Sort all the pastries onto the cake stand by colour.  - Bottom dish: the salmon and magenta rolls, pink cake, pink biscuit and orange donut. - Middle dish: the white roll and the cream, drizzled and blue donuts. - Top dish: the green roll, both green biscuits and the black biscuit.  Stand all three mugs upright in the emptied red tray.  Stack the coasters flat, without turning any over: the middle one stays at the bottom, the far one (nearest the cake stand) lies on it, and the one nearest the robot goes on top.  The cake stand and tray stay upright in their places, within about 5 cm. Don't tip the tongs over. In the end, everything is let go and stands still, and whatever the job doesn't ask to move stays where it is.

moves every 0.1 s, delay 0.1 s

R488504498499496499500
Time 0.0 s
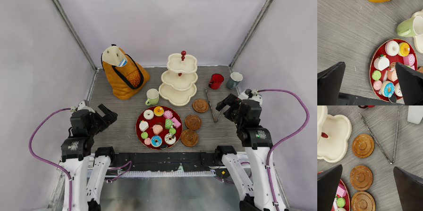C560 R583656335520552583584534458086 L431661325499560580580452536087

R475508496498493498500
R464513494498490496500
R464516493498492495500
R470516493498495494500
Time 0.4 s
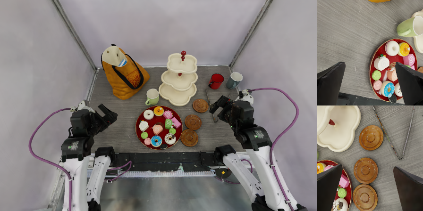C560 R572659334508553584590533471086 L431661325499560580580452536087

R473515494499498494500
R473514496499498494500
R472514496500498494500
R472513497501497494495
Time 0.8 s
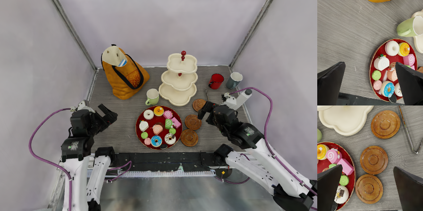C560 R558664331498556583595527483086 L431661325499560580580452536087

R471513497501497494495
R469512498502496494495
R467510500503495495500
R464508501504494497500
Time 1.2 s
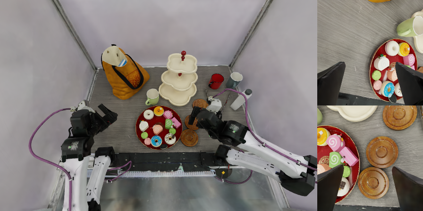C560 R547670328493560580598519494081 L431661325499560580580452536087

R463507501505494498500
R461507500505493498500
R460506500506492498500
R459505501506492498500
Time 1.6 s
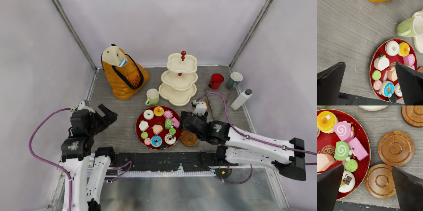C560 R534677326488562577599513505081 L431661325499560580580452536087

R458504501506491498500
R456503502506491498500
R454500502506490498500
R451496502506489499495
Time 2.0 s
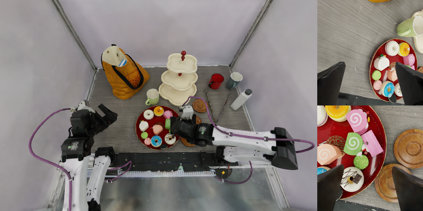C560 R523684324483564575598506517081 L431661325499560580580452536087

R448493502507488500495
R449491502507488501495
R454492501506489501500
R459490501505490502500
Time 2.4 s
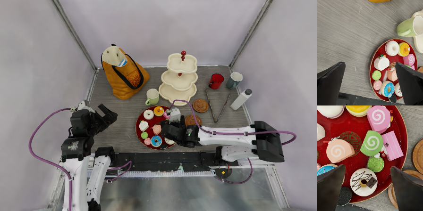C560 R510689322478564573596501528076 L431661325499560580580452536087

R469487502504493503500
R473486502504494503500
R475487501504495503500
R475489500504495502500
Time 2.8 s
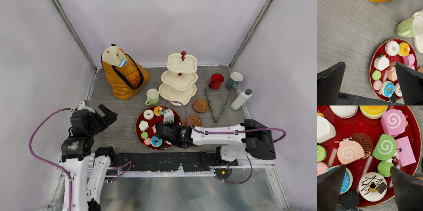C560 R504690322474564573594499534076 L431661325499560580580452536087

R477489500503495502500
R479488501503495502500
R480487501503496503500
R479488501503496503500
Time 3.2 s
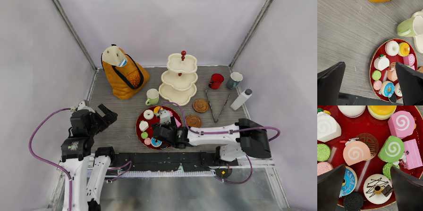C560 R500691321472564572592498538076 L431661325499560580580452536087

R479489501503496503500
R482488501503497503500
R485486502503497503500
R487484502503498504500
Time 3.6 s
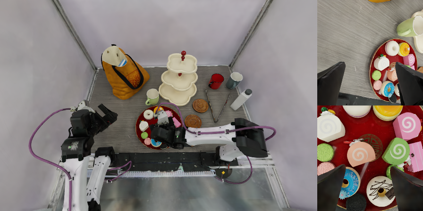C560 R498692321471564571591497540076 L431661325499560580580452536087

R488484502503498504500
R488484502502499504500
R488485502502499504500
R490486502502499503500
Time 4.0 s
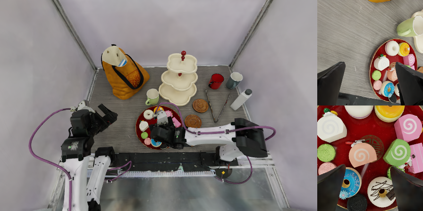C560 R497691321469563571591498541076 L431661325499560580580452536087

R495492501
R499497500
hold
hold
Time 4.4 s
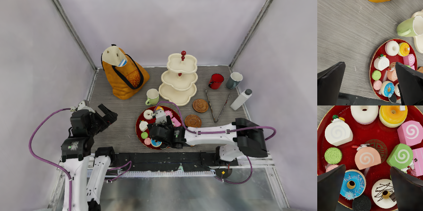C560 R494689321467562572591499542076 L431661325499560580580452536087

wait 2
R499512504
R498523506501500500500
R498525506
R501532506
R504533505500499499500
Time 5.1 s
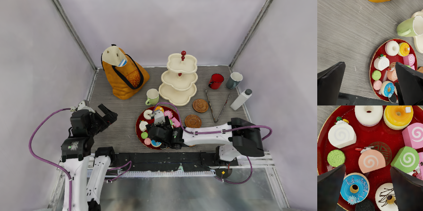C560 R492691322465560572590500543076 L431661325499560580580452536087

R504531506
R505530506
R504524504
R504521503
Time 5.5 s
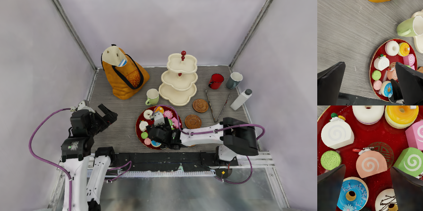C560 R491697323465559573590500544076 L431661325499560580580452536087

R506521502
R507523502498499498500
R508524501498499497500
R509525501498499497500
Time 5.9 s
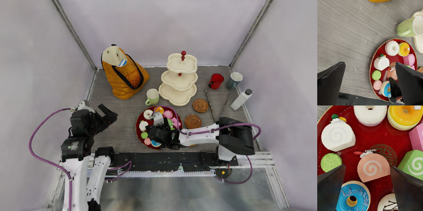C560 R490699324464558573590501544076 L431661325499560580580452536087

R509522501498499497500
R509520500498499498500
R510519500497500497500
R511519499497500497500
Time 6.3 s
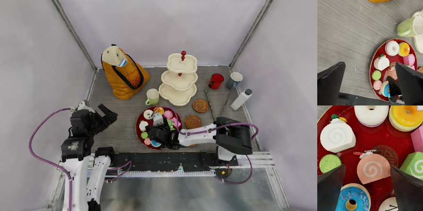C560 R489701325463557573590501545076 L431661325499560580580452536087

R511519498496500497500
R511519498496500497500
R511518498496500496500
R510517497496499496500
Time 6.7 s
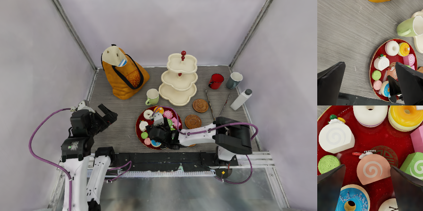C560 R490701326463557574590502544076 L431661325499560580580452536087

R509516496497499495500
R507511496498499496500
R499495499
R497490501
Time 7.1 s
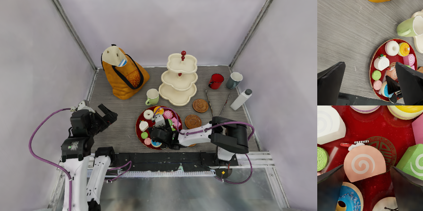C560 R493708324465562570589498545076 L431661325499560580580452536087

R497490501
R497490501
R497490502
R497490502
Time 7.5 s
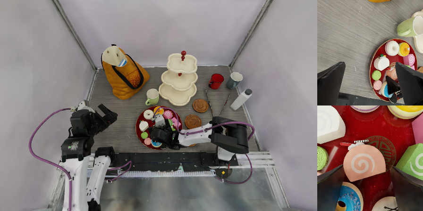C560 R493708324466562570589498545076 L431661325499560580580452536087

R496491503502501502500
R496493503502501502500
R496494503
R496494503
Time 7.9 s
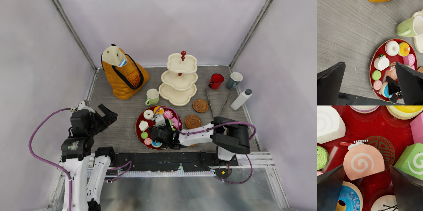C560 R494707324465562570589498545076 L431661325499560580580452536087

R496494503501501502467
R496495502501501502467
R497497502501501502476
R499499501500500501489
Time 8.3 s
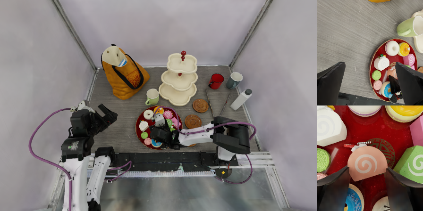C560 R493706325465561571589499545054 L431661325499560580580452536087

R499499500500500501489
R498499500500500501490
R498494501
R499488502
R499478503
R500471504
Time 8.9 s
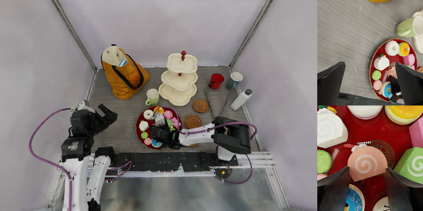C560 R492704325465560572590500544053 L431661325499560580580452536087

R502468503
R505470504499499497490
R508484503498499495490
R509497501498499494490
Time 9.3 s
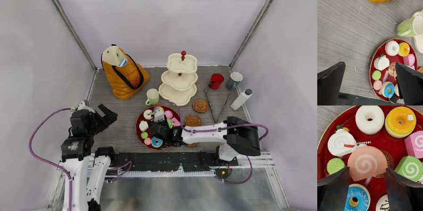C560 R490691327462557573590504544053 L431661325499560580580452536087

R509508498498498493490
R508511497498498493490
R506510498498498494490
R505509498498498495490
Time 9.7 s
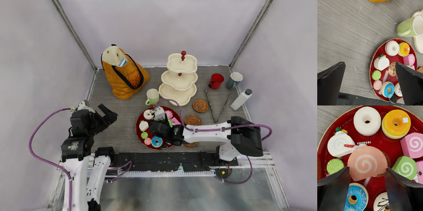C560 R491690327464558573590502543053 L431661325499560580580452536087

R503508498498498496490
R502506499498498497490
R500505499
R500504499
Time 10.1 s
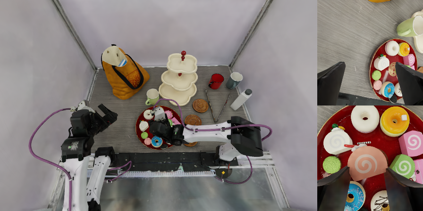C560 R492691327465560572590500544053 L431661325499560580580452536087

R499503499
R498502499
R499502500
hold
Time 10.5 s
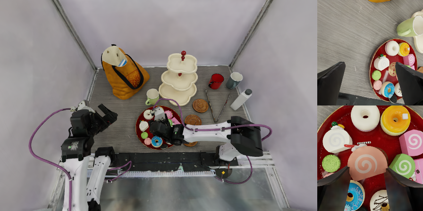C560 R492691327464561571589500545053 L431661325499560580580452536087

hold
hold
hold
R506493510
R513487519498500499490
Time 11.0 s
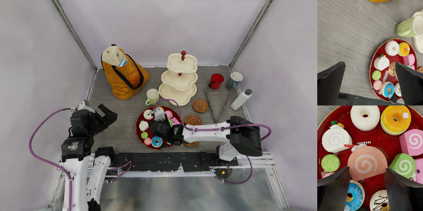C560 R492692327465561571589499545053 L431661325499560580580452536087

R524485527499497500490
R530481528500494501490
R535483522503488503490
R539493516504484502490
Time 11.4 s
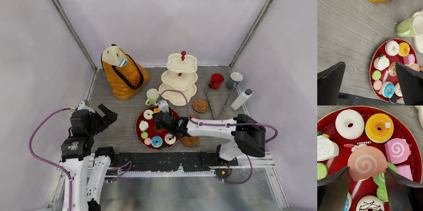C560 R499688336466562570590500544053 L431661325499560580580452536087

R540503512505481502490
R537505512506480503490
R533503512508478505490
R530500512509477507490
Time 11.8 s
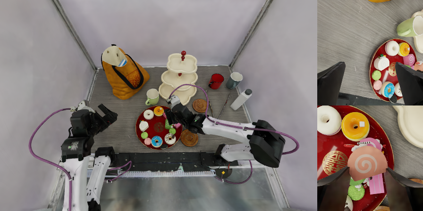C560 R515689343459561568585499553053 L431661325499560580580452536087

R527498514510478508490
R525498516511478509490
R522498518511479509490
R521498519512480509490
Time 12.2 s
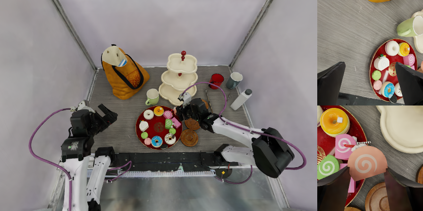C560 R529691350448555565579500562053 L431661325499560580580452536087

R518497520512481509490
R517500520512482509490
R516501521511484510490
R516499523512485510490
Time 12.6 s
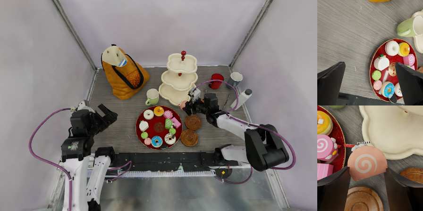C560 R540692360439547564573501568053 L431661325499560580580452536087

R514495526512486510490
R514490530514487510490
R513483536516489511490
R514481538517490511490
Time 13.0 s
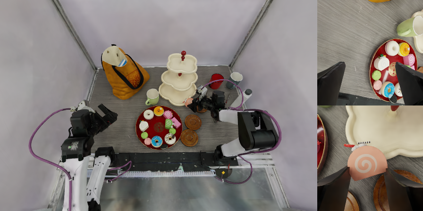C560 R549696368433540563570505572053 L431661325499560580580452536087

R514482537516491510490
R514483536515492510490
R515484536515493510490
R515485535514493510490
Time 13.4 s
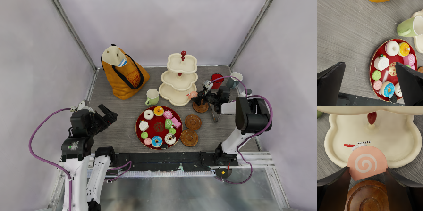C560 R556695382429527565568503574053 L431661325499560580580452536087

R514487534512494510490
R513487534511494510490
R507488529509495509490
R503489524508495508490
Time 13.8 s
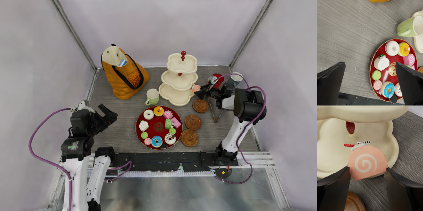C560 R563695394426515566567501575053 L431661325499560580580452536087

R496492518506495506490
R491493515505495505490
R486495513503496504490
R481498510502497503490
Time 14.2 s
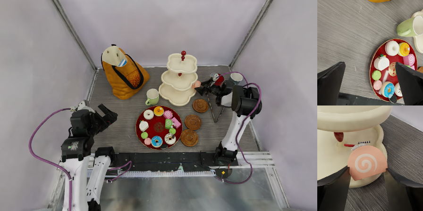C560 R564695402425508566566500575053 L431661325499560580580452536087

R476500510501497502490
R474502511
R475504514
R478505514
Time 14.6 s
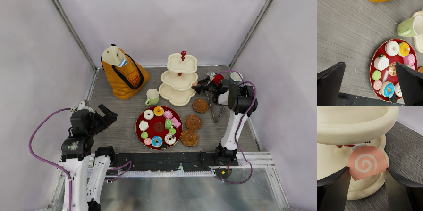C560 R559696406423506563563500578053 L431661325499560580580452536087

R484504510
R487505507
R489506505
R489506506
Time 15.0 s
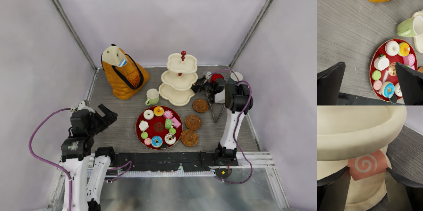C560 R555698409423507563563500578053 L431661325499560580580452536087

R490504504
R490503502
R492502502
R492504502
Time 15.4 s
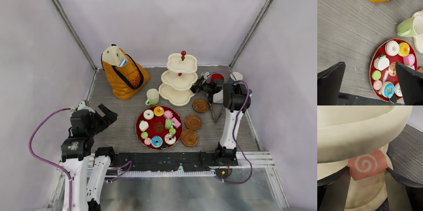C560 R553701411423507563564500577053 L431661325499560580580452536087

R492505502
R492504501
R493500500
R493497500
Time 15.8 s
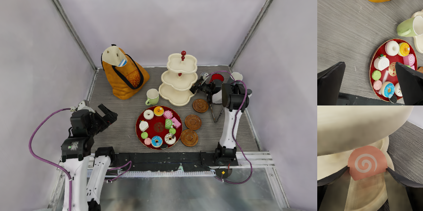C560 R553704411423507564564501577053 L431661325499560580580452536087

R494495499
R494496499
R494496499
R494496499
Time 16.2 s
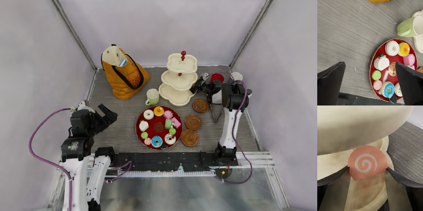C560 R553703411423507564564500577053 L431661325499560580580452536087

R494497499
R496498499
hold
hold
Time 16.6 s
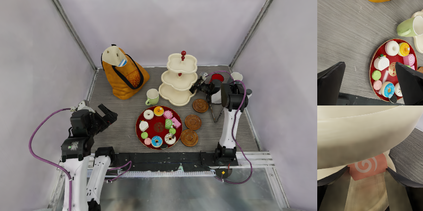C560 R551702411423506563563500578053 L431661325499560580580452536087

hold
hold
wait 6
R501501499499500500519
R501501499499500500519
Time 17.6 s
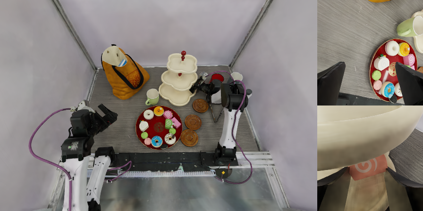C560 R551702411423505563563500578054 L431661325499560580580452536087

R500501499499500500516
hold
hold
hold
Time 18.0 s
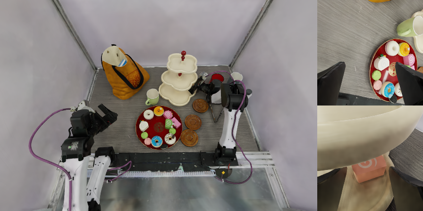C560 R551702411423505563563500578071 L431661325499560580580452536087

hold
R503495497
R506489495
R509482492
R511472490
R517462489503500500500
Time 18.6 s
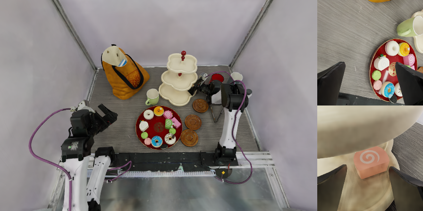C560 R552704410423508563564504577071 L431661325499560580580452536087

R519458487505499500500
R520461481504498499500
R519465477502498499500
R512470468500498497500
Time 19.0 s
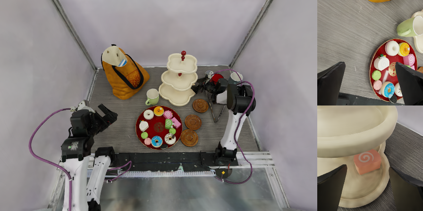C560 R558694407425507565566502575071 L431661325499560580580452536087

R505473462499499495500
R494480456497499493500
R488485455496500492500
R484493457495502491500
